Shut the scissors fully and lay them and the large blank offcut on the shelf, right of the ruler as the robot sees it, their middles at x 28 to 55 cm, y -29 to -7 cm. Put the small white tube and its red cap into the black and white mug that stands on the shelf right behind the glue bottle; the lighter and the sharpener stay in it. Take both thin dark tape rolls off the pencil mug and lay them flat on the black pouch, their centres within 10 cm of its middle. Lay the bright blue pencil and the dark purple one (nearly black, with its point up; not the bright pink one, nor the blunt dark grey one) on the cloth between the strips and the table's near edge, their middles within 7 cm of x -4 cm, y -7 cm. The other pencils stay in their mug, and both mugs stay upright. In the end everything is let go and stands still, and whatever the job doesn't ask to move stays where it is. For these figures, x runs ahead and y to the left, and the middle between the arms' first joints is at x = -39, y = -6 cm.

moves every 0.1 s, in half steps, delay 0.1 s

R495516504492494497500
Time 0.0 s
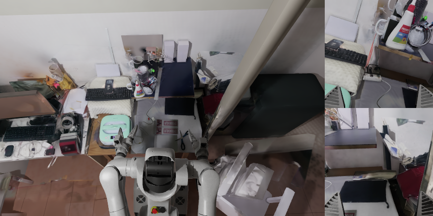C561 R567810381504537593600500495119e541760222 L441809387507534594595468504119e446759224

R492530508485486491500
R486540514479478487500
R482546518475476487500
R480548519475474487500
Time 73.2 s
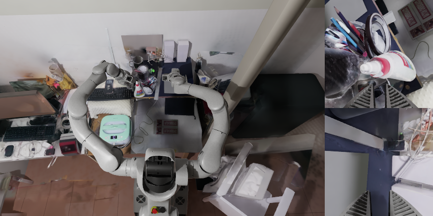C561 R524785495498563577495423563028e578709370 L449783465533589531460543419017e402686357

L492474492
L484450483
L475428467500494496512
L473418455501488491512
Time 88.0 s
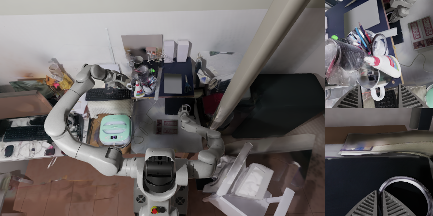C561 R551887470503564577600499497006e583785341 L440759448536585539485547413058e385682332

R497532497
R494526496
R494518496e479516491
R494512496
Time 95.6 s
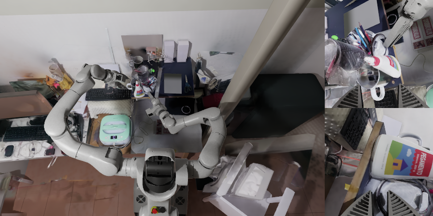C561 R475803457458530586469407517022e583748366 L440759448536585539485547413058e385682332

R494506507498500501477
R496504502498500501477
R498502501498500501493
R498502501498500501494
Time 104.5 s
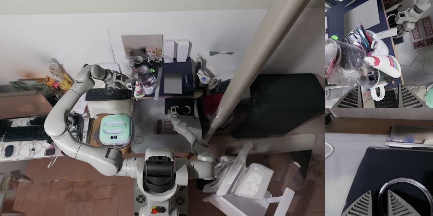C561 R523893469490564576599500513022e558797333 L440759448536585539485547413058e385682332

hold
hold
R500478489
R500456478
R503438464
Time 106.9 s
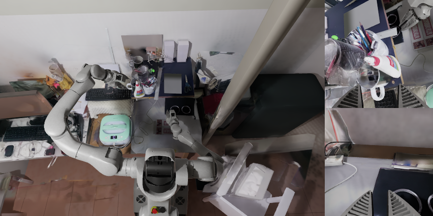C561 R516859446487551585599500515023e579801308 L440759448536585539485547413058e385682332

R465402456524496505500e512504441
R464398465524496505500e503504449
R464396476522496506500
R465392484522496506500
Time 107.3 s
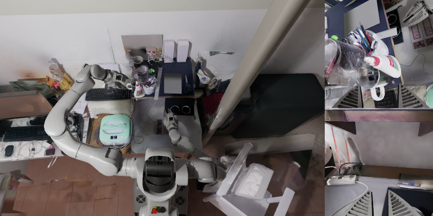C561 R510838440483536592598500518023e582802299 L440759448536585539485547413058e385682332

R468388491522496506500
R465388493521496504500e485506480
R464386497523496508500e475510482
R460392497522496511500
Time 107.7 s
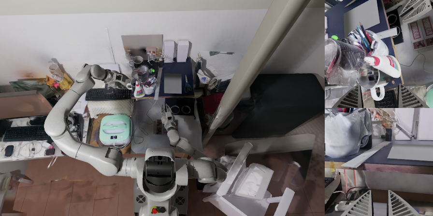C561 R504815439480520596598501520023e581802297 L440759448536585539485547413058e385682332

R459390506522494517500
R458386513524494522500
R459394526525494529495e462512507
R459410532522492532495e450514510
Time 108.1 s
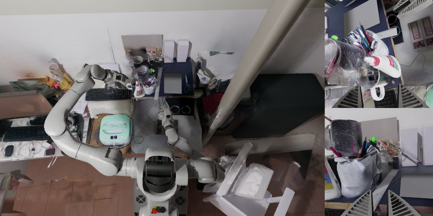C561 R497795441475502597596511524021e576804297 L440759448536585539485547413058e385682332

R467424535519494535494
R468434537517494536500
R473442533513494531500
R477452527511494526500
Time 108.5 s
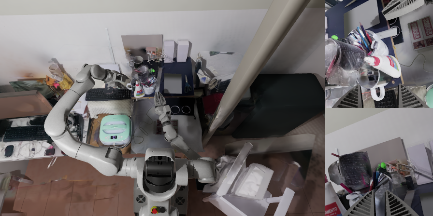C561 R491783448473486595590530530015e568806299 L440759448536585539485547413058e385682332

R486470514508496514500
R494484507504500505500
R496492502
R496492502
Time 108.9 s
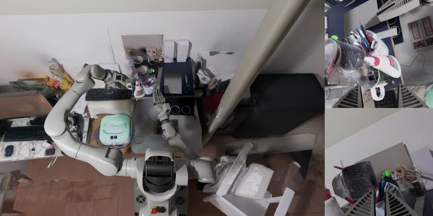C561 R490779450473482594588535532015e564806301 L440759448536585539485547413058e385682332

R498494501
R498494501
R497496499
R497496499
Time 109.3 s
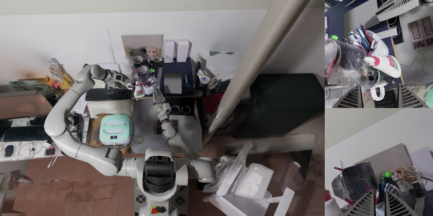C561 R490779450473481594588534532015e564806302 L440759448536585539485547413058e385682332

hold
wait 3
R495496519499506498500
R489494537497512497500
R484494545496514495500
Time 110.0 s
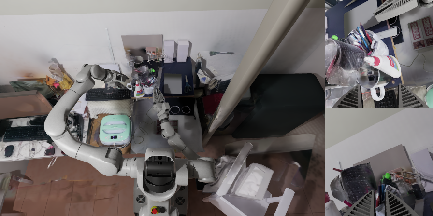C561 R489778454477482596590534528015e561806304 L440759448536585539485547413058e385682332

R484492545496514495500
R489492535497508497500
R491494525
R496498521
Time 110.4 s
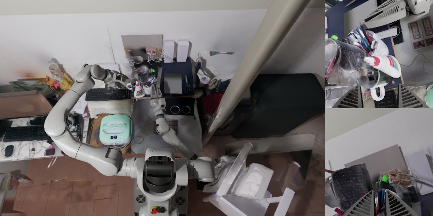C561 R486776460482484597592532522015e554805310 L440759448536585539485547413058e385682332

R497500523
R496498521e483496511
R499500520e482496509
R498502512500500500495
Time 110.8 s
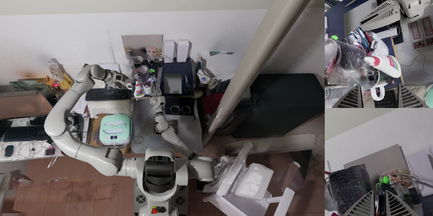C561 R486776464482484597592533522015e551805312 L440759448536585539485547413058e385682332

R500502506500502500495
R503500503500502500495
R503500501500500500495
R503500501500500500495
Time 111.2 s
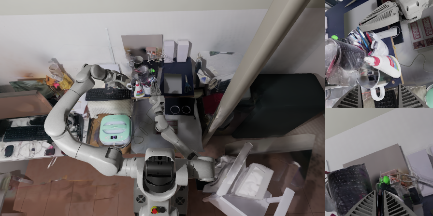C561 R485776464483484597592532522006e550804313 L440759448536585539485547413058e385682332

R503500501500500500495
R503500501500500500495
R503500501500500500495
R509482496500500500507
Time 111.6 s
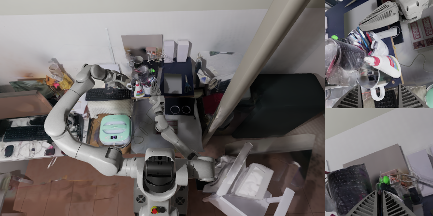C561 R486776465483484597592532522005e551804313 L440759448536585539485547413058e385682332

R517462489
R523452486
R524454484
R530438479
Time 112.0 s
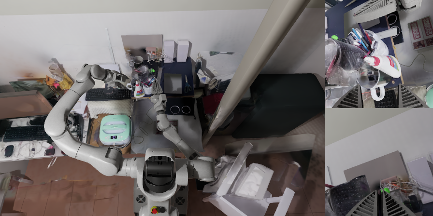C561 R489766462483483597592532522005e554804313 L440759448536585539485547413058e385682332

R535424475
R536414472
R535414470
R529426477e497498508
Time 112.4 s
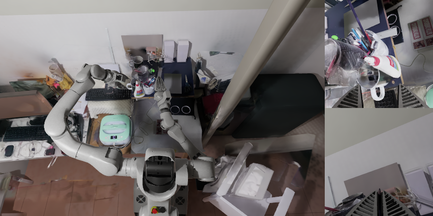C561 R497750457483484597592533521005e557804314 L440759448536585539485547413058e385682332

R523440482e488498507
R506474489
R500496494
R499506498
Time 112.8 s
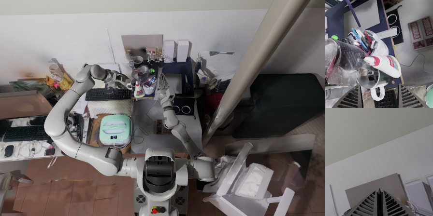C561 R500742455483483597592532522005e557804315 L440759448536585539485547413058e385682332

R500506500
R500506500
R500506500
R500504500
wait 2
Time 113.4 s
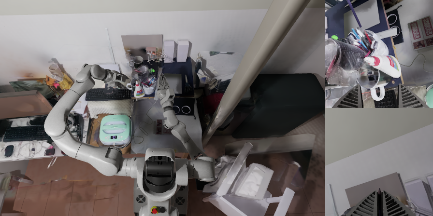C561 R500742455483484597592532522005e557805312 L440759448536585539485547413058e385682332

hold
R511516478500500511500
R519532457503498523500
R523546445503498527500
R525554444501498528500
R519550447500496526500
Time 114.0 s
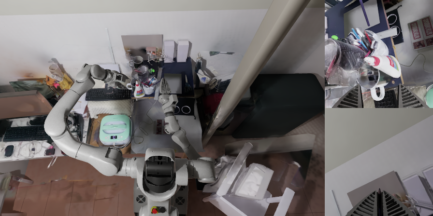C561 R505749446485480597585548523005e558806300 L440759448536585539485547413058e385682332

R518558456494496522500
R520566464487494521500e501496424
R523566467485494521500e500494426
R514544477491498515500
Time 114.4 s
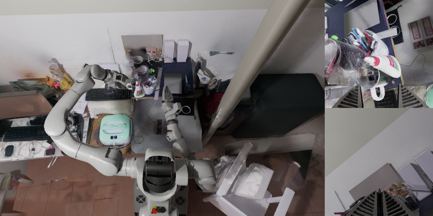C561 R509761439485484598576562522005e559806286 L440759448536585539485547413058e385682332

R515546483488496512500
R518558486481494512500
R518568482479492511500
R517572484479492511500
